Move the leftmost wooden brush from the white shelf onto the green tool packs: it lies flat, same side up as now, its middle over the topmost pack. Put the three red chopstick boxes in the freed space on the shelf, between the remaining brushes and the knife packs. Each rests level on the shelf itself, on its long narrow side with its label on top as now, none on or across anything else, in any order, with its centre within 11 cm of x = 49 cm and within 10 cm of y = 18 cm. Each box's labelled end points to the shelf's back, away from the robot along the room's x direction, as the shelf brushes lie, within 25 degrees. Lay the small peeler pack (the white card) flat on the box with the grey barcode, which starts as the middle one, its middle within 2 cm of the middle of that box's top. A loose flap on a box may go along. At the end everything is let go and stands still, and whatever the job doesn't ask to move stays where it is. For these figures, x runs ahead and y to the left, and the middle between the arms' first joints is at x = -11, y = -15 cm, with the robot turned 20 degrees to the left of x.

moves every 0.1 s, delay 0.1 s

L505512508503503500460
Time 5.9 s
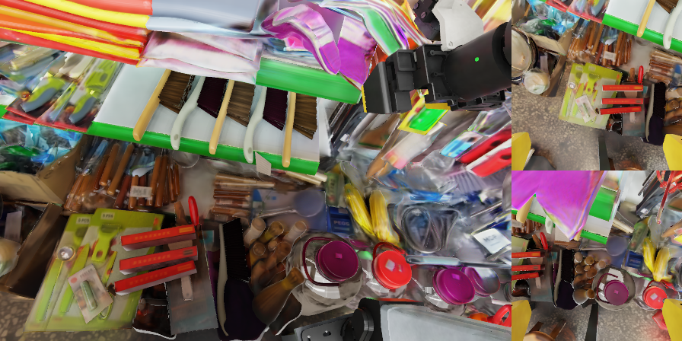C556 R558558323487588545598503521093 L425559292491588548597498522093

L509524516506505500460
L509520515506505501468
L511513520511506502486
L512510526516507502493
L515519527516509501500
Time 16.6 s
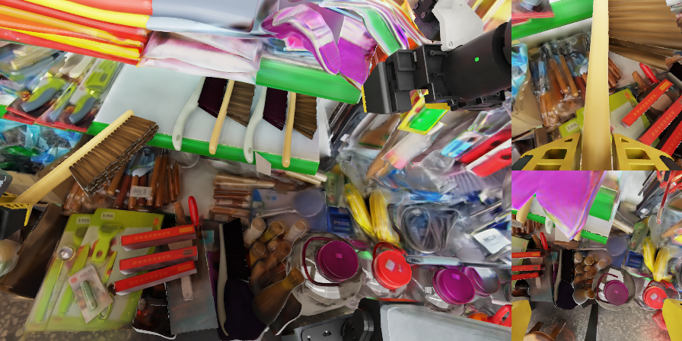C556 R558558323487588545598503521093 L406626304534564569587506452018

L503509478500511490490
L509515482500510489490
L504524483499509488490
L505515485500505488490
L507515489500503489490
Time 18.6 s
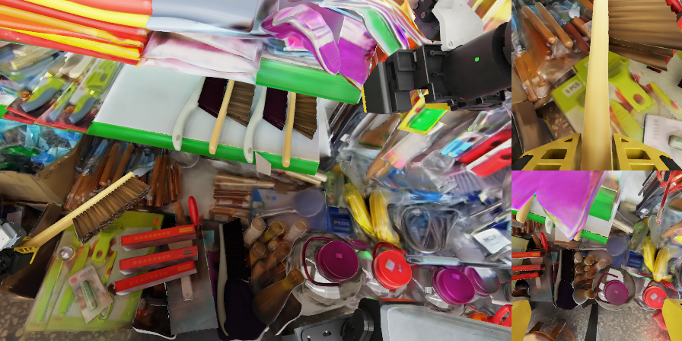C556 R558558323487588545598503521093 L387677300544565562578507438018

L507516495499498488490
L507511496499498488490
L506510497499497488490
L510508495498497487490
L513506493498497487490
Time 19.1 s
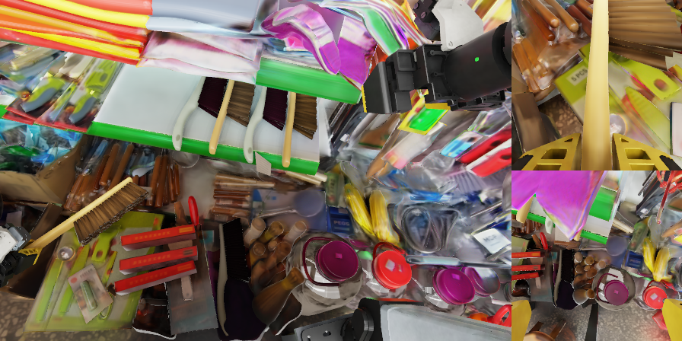C556 R558558323487588545598503521093 L383687302543566562578509438018

L513504493498497487490
L512502494498497487490
L511501494498497487490
L512501494498497487490
L513501493498497486490
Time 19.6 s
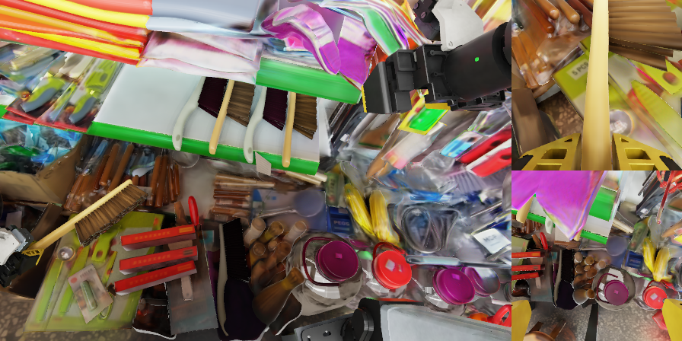C556 R558558323487588545598503521093 L381691303542566562578509438018

L515499492498497486490
L517497491498498486490
L518494491498498486490
L517493491498498486490
L518493491497497485490
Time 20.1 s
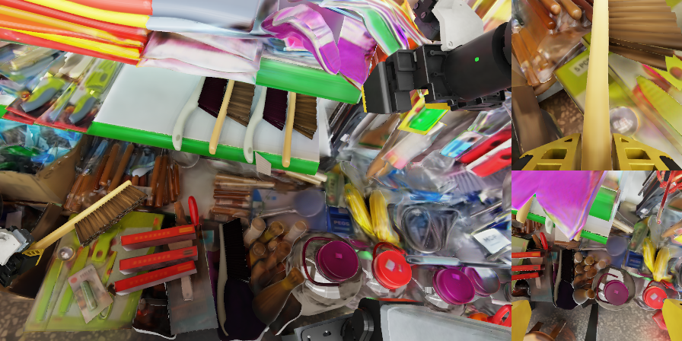C556 R558558323487588545598503521093 L380693303542566563577510438018

L519493491497497485490
L519493491497497485490
L518494493498498487490
L517495494497498488490
L514497494497499491490
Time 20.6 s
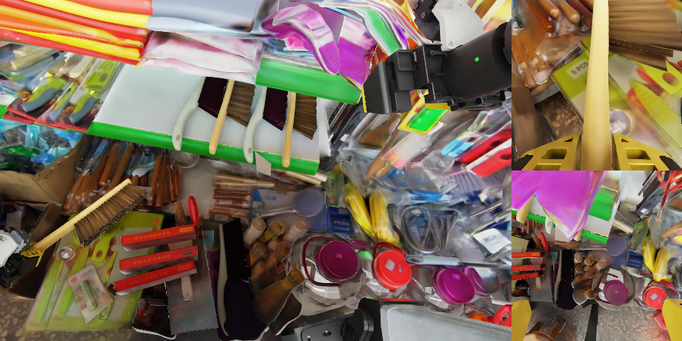C556 R558558323487588545598503521093 L382692302545562564579505439018

L510498495497499493490
L507500496498500496490
L504500497
L502501498
hold
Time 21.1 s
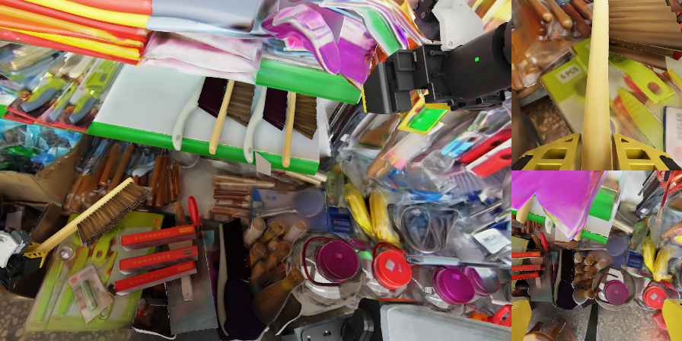C556 R558558323487588545598503521093 L384691301549561563579499439018

hold
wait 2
L497511505
L496520509
L494519510
L494516511
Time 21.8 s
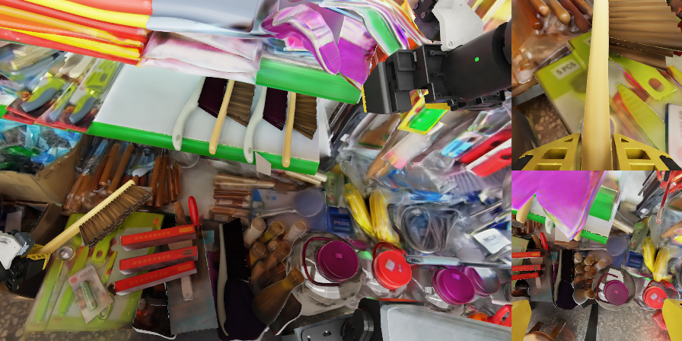C556 R558558323487588545598503521093 L385695301549561562580497440018

L491511512
L490511513501500503490
L493509512
L496508510
L496507510501501503490
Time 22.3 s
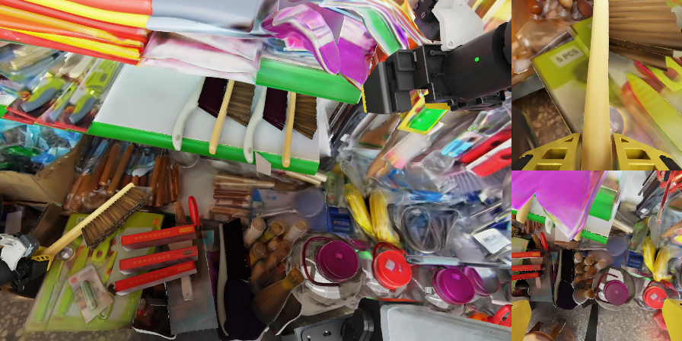C556 R558558323487588545598503521093 L383701302549561563580496441018

L496507510502502503490
L496507510502502503490
L495507511502502503490
L497503510502502503490
L497501509501502503490
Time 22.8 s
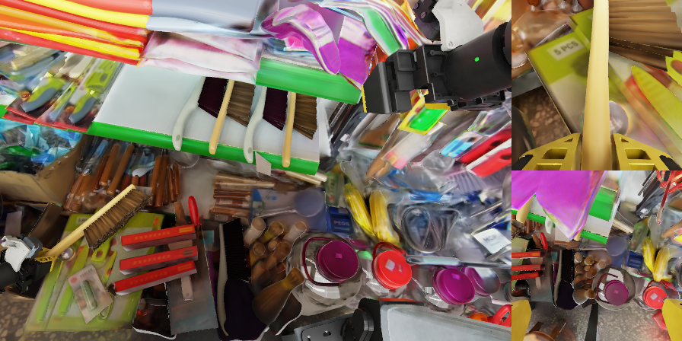C556 R558558323487588545598503521093 L383705302549560563581496441018

L497500508501502504490
L497500508501502504490
L497500508501502504490
L497500508501502504490
L497500508500502504490
L495501506500501504490
L493501504500500503490
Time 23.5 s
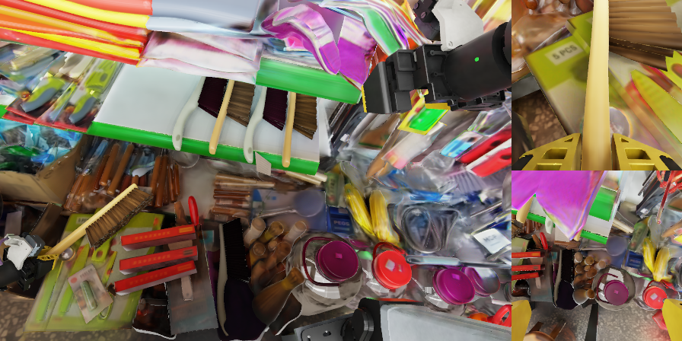C556 R558558323487588545598503521093 L384705304550560563580497440018

L493501502
L494501500
L498501498
L499501498
L499501498
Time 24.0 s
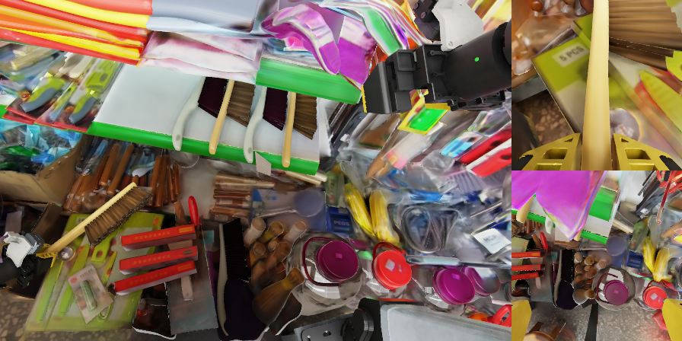C556 R558558323487588545598503521093 L383705305549561563580499440018

L500501498
hold
hold
hold
L500501499500501501539
L500501499500501501539
L500501499500501501528
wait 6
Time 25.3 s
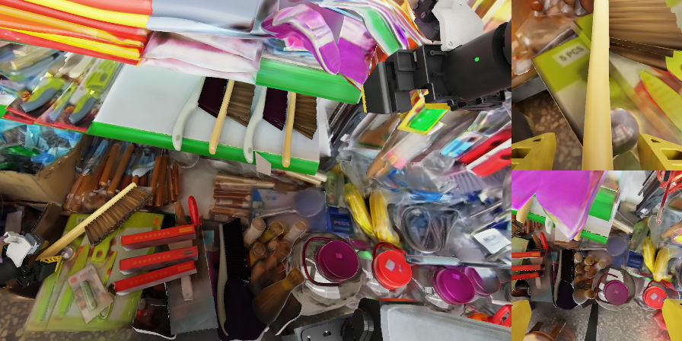C556 R558558323487588545598503521093 L383705305549561563580499439055

hold
L497492501
L494483503
L493472504
L491460506
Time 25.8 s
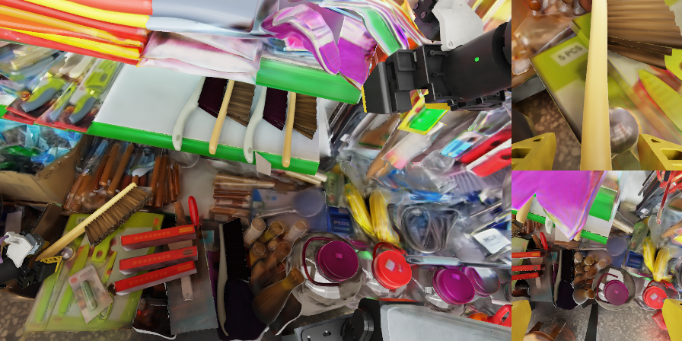C556 R558558323487588545598503521093 L383705304549561562579499439055

L491447506
L491439506500500502500
L505449497498505505500
L519462488496510508500
L522477486495510507500
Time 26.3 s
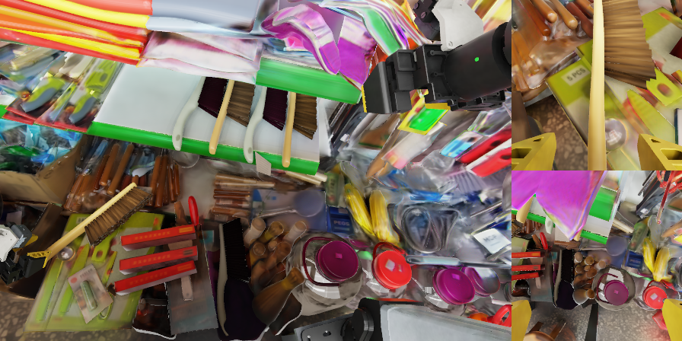C556 R558558323487588545598503521093 L383690304549563561578499438055

L527487484494513510500
L527491484495514513500
L522490486496513513500
L518491488497514515500
L516492489498515517500
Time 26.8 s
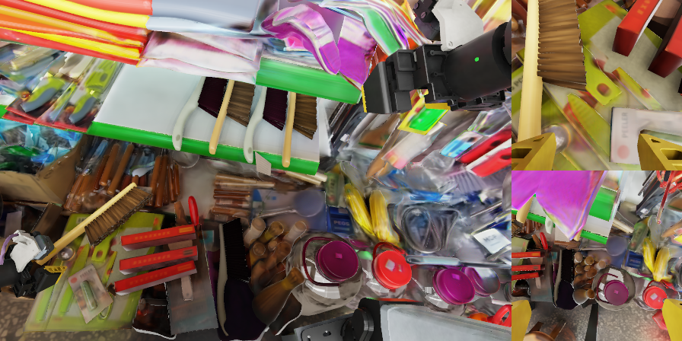C556 R558558323487588545598503521093 L400688294554571544567495425055

L515492489498514516500
L517493488498514516500
L518495487498515517500
L515495489498513516500
L516496489498514516500
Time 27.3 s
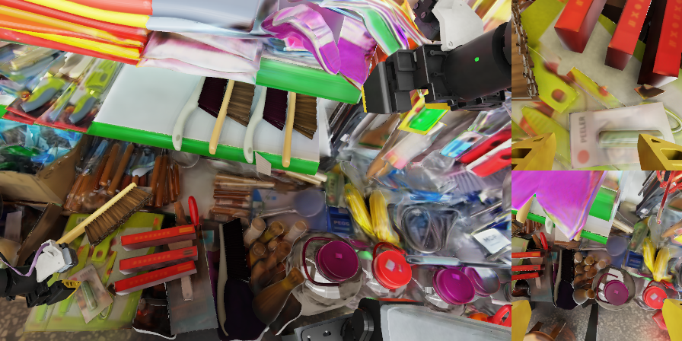C556 R558558323487588545598503521093 L414687286553580528552496414055

L513496491498513516500
L513495490498513516500
L504495497500509513500
L500495499501507512500
L499495500501506511500
